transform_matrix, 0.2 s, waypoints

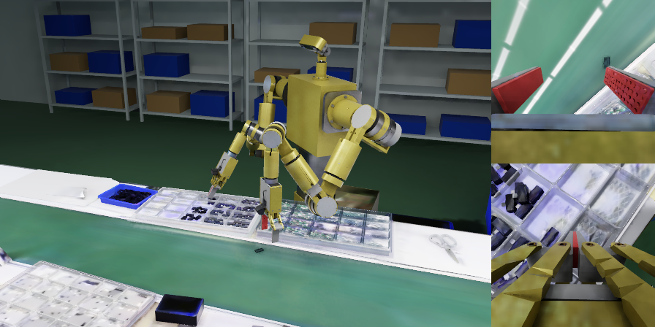R 457 -122 41, 50 1 -87, 1 -100 -1, 0. L 408 429 113, 0 -1 -100, -1 -100 1, 83. Camera 958 1672 870, -33 -88 -34, -94 35 0
right matrix: 0.866 0.009 0.501 0.457 0.004 -1.000 0.011 -0.122 0.501 -0.008 -0.866 0.041; gripper: 0.000
left matrix: 1.000 -0.007 -0.001 0.408 -0.007 -1.000 -0.009 0.429 -0.001 0.009 -1.000 0.113; gripper: 0.083

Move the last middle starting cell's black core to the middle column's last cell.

right matrix: 0.866 0.012 0.499 0.458 0.009 -1.000 0.009 -0.125 0.499 -0.003 -0.867 0.045
left matrix: 1.000 -0.008 -0.001 0.408 -0.008 -1.000 -0.008 0.429 -0.001 0.008 -1.000 0.113
